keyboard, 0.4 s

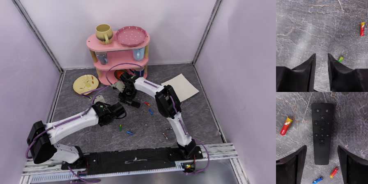R -65 883 546, -32 94 12, 37 1 93, 62. L -202 794 368, -36 75 55, 84 1 54, 21. Camera 925, -1 82 57, 100 1 0

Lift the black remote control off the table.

R> f11 s1 x1
